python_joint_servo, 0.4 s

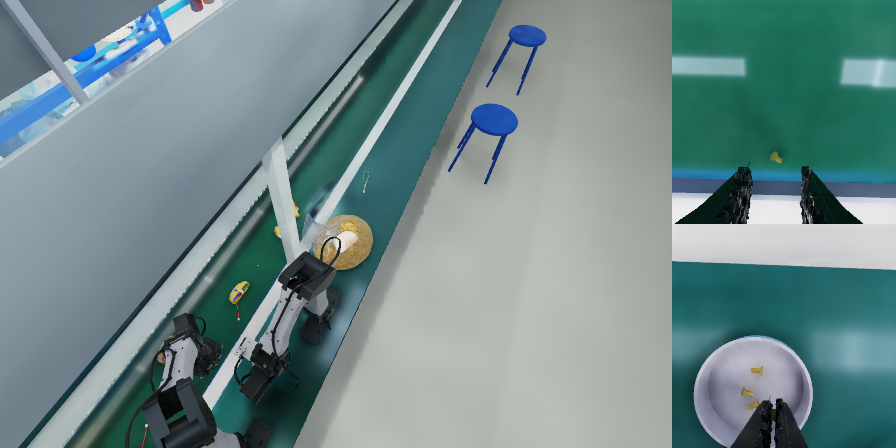R joints 84 87 44 -46 22 83, 90 -13 36, 38 -4 -92, -1 -100 4, 5. L joints -35 102 60 -48 0 -35, 239 64 23, -1 1 -100, 0 -100 -1, 27. Camera -203 64 1147, 24 -49 -84, -90 -44 0
right.servo_j([1.459, 1.518, 0.759, -0.799, 0.388, 1.444])
right.gripper.move(0.005)
left.servo_j([-0.611, 1.772, 1.039, -0.846, -0.003, -0.618])
left.gripper.move(0.027)

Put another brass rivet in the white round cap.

right.servo_j([1.442, 1.540, 0.723, -0.713, 0.379, 1.423])
right.gripper.move(0.000)
left.servo_j([-0.615, 1.794, 0.991, -0.774, -0.006, -0.621])
left.gripper.move(0.028)
